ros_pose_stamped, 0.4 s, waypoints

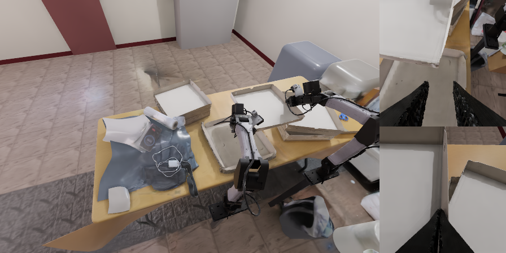R 446 -299 218, 69 -1 -72, -2 -100 0, 3. L 288 79 237, 8 -73 -68, -99 -14 3, 40. Camera -122 567 950, 60 -18 -78, -30 -95 0
right_pose: {position: {x: 0.4461, y: -0.2985, z: 0.2176}, orientation: {x: 0.928, y: -0.007, z: 0.372, w: 0.004}}
right_gripper: {position: 0.0028}
left_pose: {position: {x: 0.2882, y: 0.0795, z: 0.2368}, orientation: {x: 0.696, y: -0.597, z: 0.293, w: 0.272}}
left_gripper: {position: 0.0395}

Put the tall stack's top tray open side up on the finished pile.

right_pose: {position: {x: 0.4100, y: -0.3630, z: 0.2191}, orientation: {x: 0.927, y: -0.045, z: 0.373, w: 0.019}}
right_gripper: {position: 0.0000}
left_pose: {position: {x: 0.2926, y: 0.0887, z: 0.2616}, orientation: {x: 0.689, y: -0.594, z: 0.309, w: 0.278}}
left_gripper: {position: 0.0400}
